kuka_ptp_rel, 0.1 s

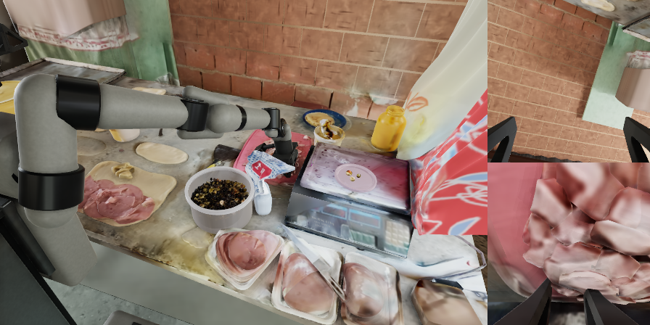R joints -64 28 -68 -18 -16 -10 -62, 518 -470 27, -2 -26 -97, 100 -6 0, 26. L joints 34 68 128 -141 18 -47 -79, 273 257 444, 94 5 -35, -16 94 -29, 89. Camera -285 -588 681, 75 26 -61, 33 -94 0

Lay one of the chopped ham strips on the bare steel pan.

R: PTP_REL {A1 -1.32, A2 0.19, A3 -3.55, A4 -0.06, A5 3.40, A6 -0.18, A7 -0.22}
R: GRIP(24.4)
